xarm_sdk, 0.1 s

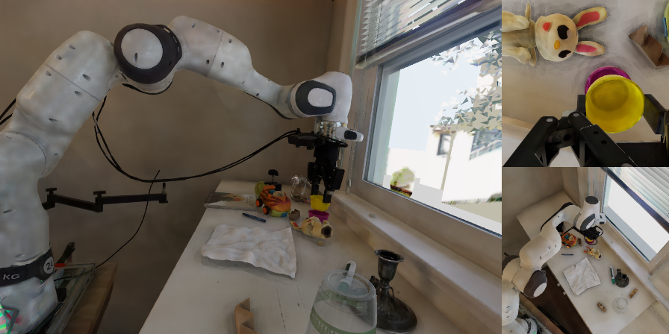R 716 17 86, -2 0 -100, -3 100 0, 59. Camera 303 -588 253, 30 94 -14, 95 -29 9
arm.set_servo_cartesian([716.5, 16.8, 86.0, -180.0, -0.9, -178.4])
arm.set_gripper_position(573)

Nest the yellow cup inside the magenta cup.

arm.set_servo_cartesian([719.3, 19.2, 57.8, -179.9, -0.2, -178.5])
arm.set_gripper_position(187)
